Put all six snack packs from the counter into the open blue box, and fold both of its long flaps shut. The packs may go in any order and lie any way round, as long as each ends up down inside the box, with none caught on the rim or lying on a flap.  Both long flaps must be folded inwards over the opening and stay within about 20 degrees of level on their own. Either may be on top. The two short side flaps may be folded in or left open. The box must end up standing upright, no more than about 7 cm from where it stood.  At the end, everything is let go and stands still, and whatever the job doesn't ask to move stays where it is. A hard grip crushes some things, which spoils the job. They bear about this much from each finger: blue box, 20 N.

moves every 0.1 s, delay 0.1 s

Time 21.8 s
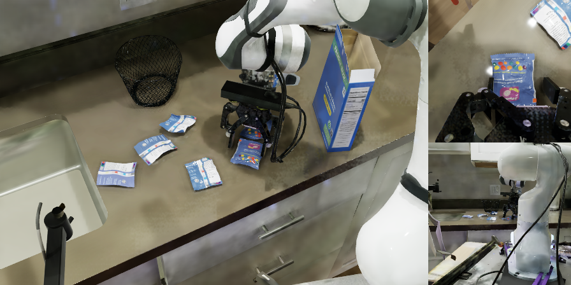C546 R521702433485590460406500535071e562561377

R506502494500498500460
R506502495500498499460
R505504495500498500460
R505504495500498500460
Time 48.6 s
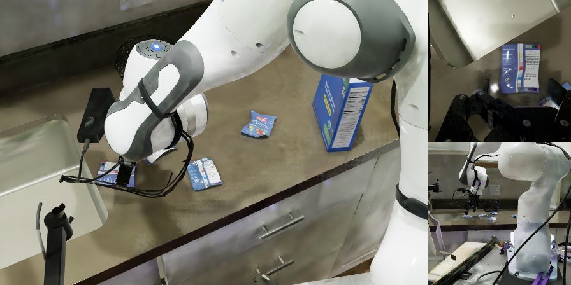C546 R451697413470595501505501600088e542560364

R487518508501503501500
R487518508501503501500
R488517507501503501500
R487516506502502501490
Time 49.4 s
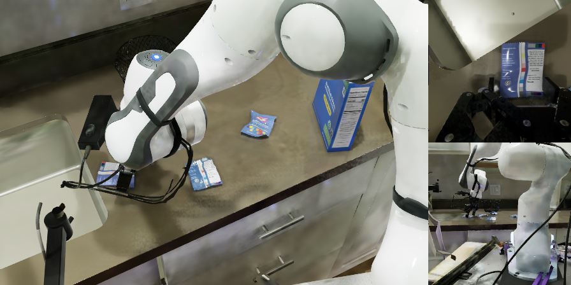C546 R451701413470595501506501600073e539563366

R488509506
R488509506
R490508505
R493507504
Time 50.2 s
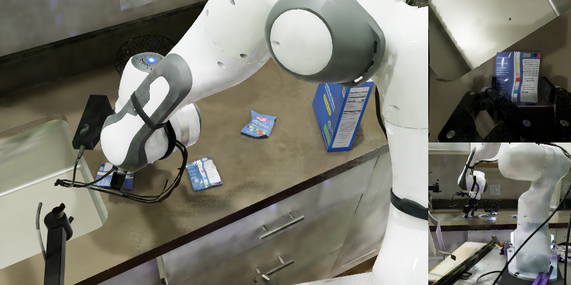C546 R447702415468595503508500600070e537565367

R503504499500500499460
R504504499500500499460
R506502498500499499460
R506502498500499499460
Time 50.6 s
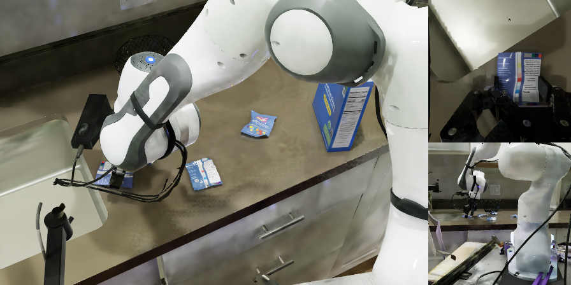C546 R446702415468595503509500600063e537565367

R506502498500499499460
R506502498
R506502498
R506502498
R506502498
R506502498
R506502498
R506502498
R506502498
R506502498
R506502498
R506502498
R506502498
R514490500500499495490
R523477502499499491490
R543465506498499485490
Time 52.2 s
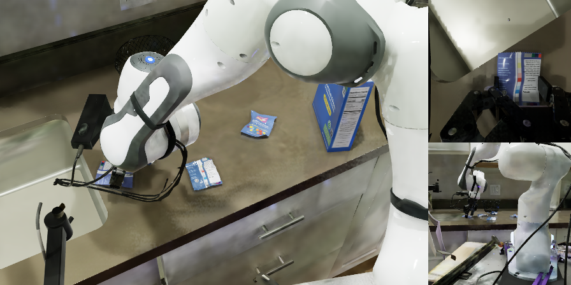C546 R448702416470595503508499600063e538564366

R558454509498499481490
R560449509498500481490
R557450506499500483490
R553455502498500485490
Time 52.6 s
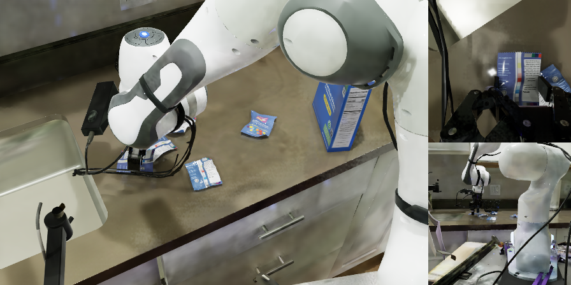C546 R462693421488599502507499600063e542559361

R539467497498500489490
R539470496498500490490
R541470497498499489490
R546468498498499487490
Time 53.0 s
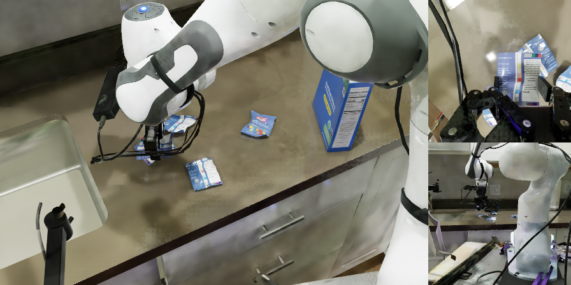C546 R473686424499600501507499600063e546555357

R537470497498499490490
R537468498498500490490
R539466499498499489490
R544464500498499487490
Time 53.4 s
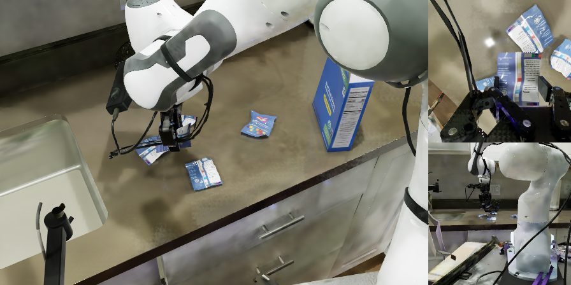C546 R484681426511599500507499600063e549553355

R535469499498499490490
R542464501498500488490
R552459502498499485490
R562452505498499482490
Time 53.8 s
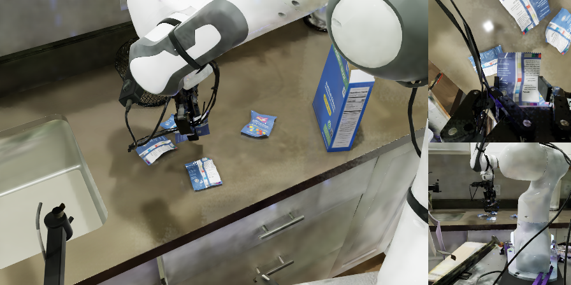C546 R494675428522598500506499600063e552551354

R567447507498499481490
R568444507497500481490
R568444506497499481490
R566444505496499481490
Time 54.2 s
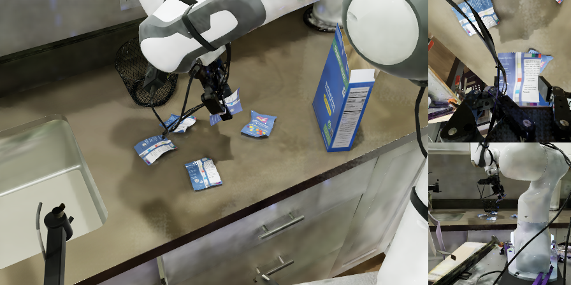C546 R512663433541591500507497600063e555550352

R565444505496498481490
R564444505495497481490
R564444505494497481490
R564444505494497481490
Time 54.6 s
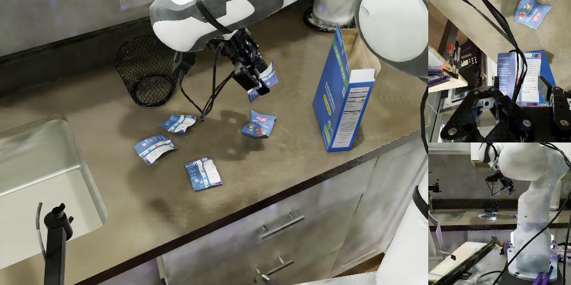C546 R534648438562578500507495600063e558548351

R564444504494498481490
R562446504493498482490
R559449503493498483490
R554455502493498485490
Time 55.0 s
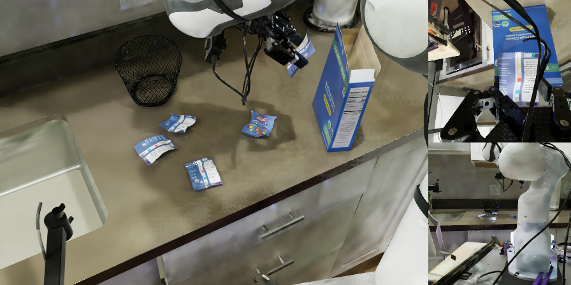C546 R552634443578563499505494600063e560548351

R550461500493499487490
R536471496493499491490
R535474496493499492490
R537474497493499491490
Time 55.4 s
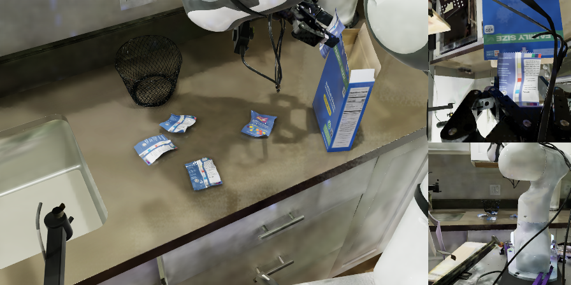C546 R563626446585553499505494600063e561548351

R540476498493499491490
R542480497493499491490
R538494495492499492490
R534506493492499493490
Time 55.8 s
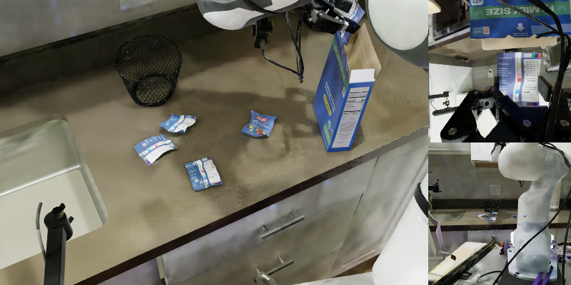C546 R573621449590544499504494600063e562548352

R523518491492499496490
R514524491493499498490
R507526492495499500490
R504519493496499501490
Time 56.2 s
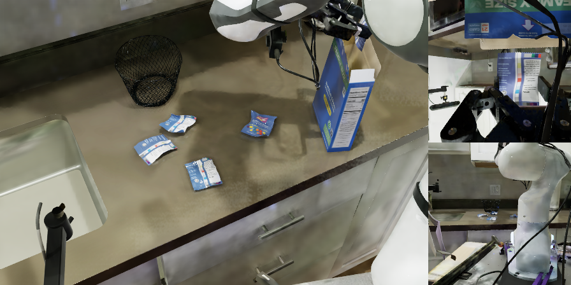C546 R579625449592538498504497600063e561548354

R504516493497499502490
R504513493497500502490
R505512493497500503490
R505512493497500503490
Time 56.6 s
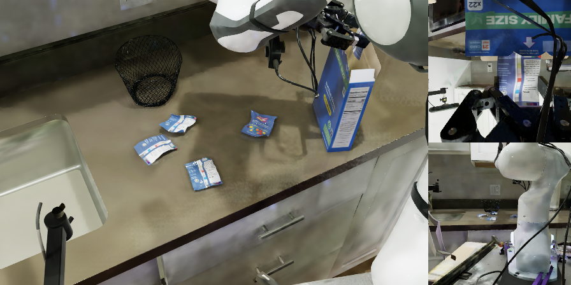C546 R579630449593537498503497600063e560549356

R505512492497500503490
R505512492497500503490
R504512491497500502490
R504510491497500502490
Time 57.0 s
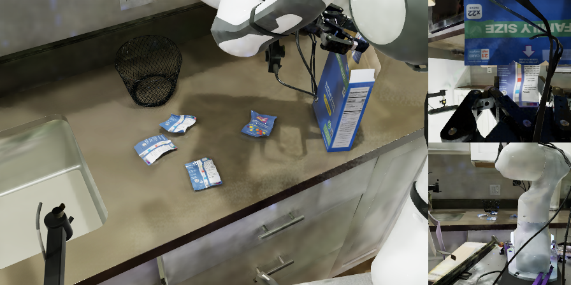C546 R579633449593537498503497600063e559550356

R504507492497500503490
R504504492497500503490
R504502492497500503490
R504502492497501503490
